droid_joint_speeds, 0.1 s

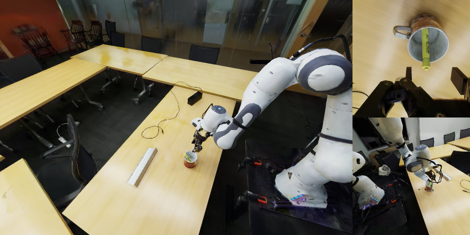R joints -34 26 20 -139 -9 178 -25, 541 -97 196, 28 6 -96, -25 97 -1, 60. Camera 494 433 978, 21 -68 -70, -96 -28 -1

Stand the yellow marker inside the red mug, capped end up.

[0.06, -0.05, -0.04, 0.03, -0.02, -0.10, 0.01, 0.20]
